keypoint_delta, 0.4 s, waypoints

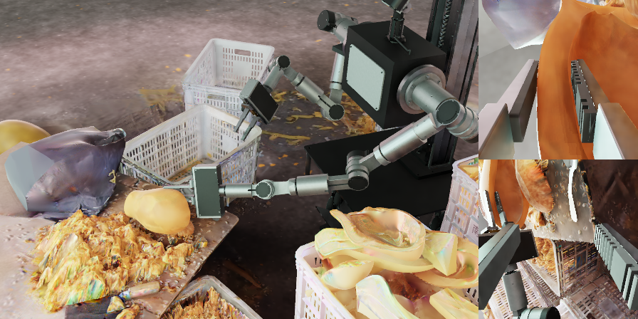R 4 1087 1751, -50 56 -66, 50 81 31, 46. L -222 1132 1476, -96 18 20, 9 91 -40, 20. Camera 1583, 0 56 83, 100 0 0

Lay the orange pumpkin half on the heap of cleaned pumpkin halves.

R500500500502503501497496498 L513405485497487488497522466
